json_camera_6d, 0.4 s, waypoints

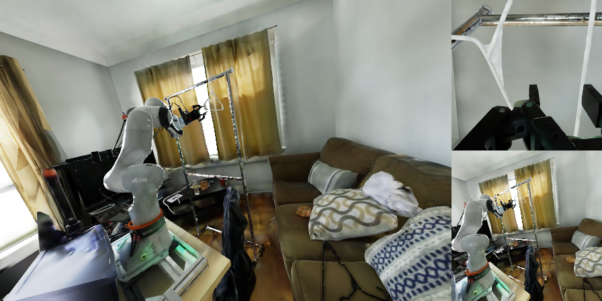R -158 -326 1112, 87 -35 -35, 41 90 12, 42. Camera 1023, -18 -96 -20
{"arm": {"position": [-0.158, -0.326, 1.112], "rotation": [-0.279, 0.249, -0.928, 0.410, 0.904, 0.119], "gripper": 0.042}}

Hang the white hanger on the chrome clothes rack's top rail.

{"arm": {"position": [-0.158, -0.323, 1.114], "rotation": [-0.279, 0.243, -0.929, 0.412, 0.904, 0.113], "gripper": 0.043}}
